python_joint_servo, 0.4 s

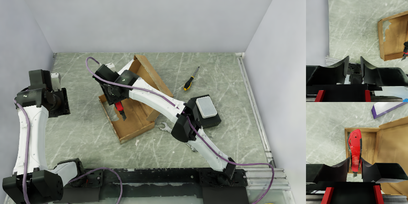R joints 59 139 145 -65 16 26, 314 155 164, 50 29 -82, 48 -87 -1, 34. L joints 11 63 66 -66 -3 -1, 218 358 210, 46 14 -88, 23 -97 -3, 40. Camera -189 2 958, 52 -1 -85, -1 -100 1
right.servo_j([1.031, 2.430, 2.530, -1.129, 0.282, 0.448])
right.gripper.move(0.034)
left.servo_j([0.187, 1.092, 1.160, -1.152, -0.047, -0.016])
left.gripper.move(0.040)

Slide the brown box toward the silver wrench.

right.servo_j([1.039, 2.437, 2.550, -1.116, 0.312, 0.461])
right.gripper.move(0.000)
left.servo_j([0.204, 1.076, 1.166, -1.154, 0.009, 0.020])
